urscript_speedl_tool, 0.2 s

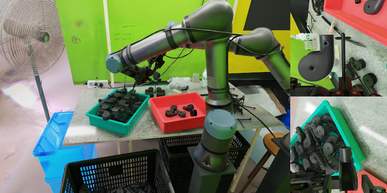R 43 405 1058, -44 83 -36, 66 56 50, 48. L 28 448 1004, 64 58 51, -46 82 -36, 5. Camera 644, 0 50 87, 100 -1 0

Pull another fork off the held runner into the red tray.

speedl(in_tool([0.000, -0.001, 0.041, 0.00, 0.00, 0.00]), a=5) # right
rq_move(116) # right
speedl(in_tool([0.000, 0.000, 0.000, 0.00, 0.00, 0.00]), a=5) # left
rq_move(255) # left
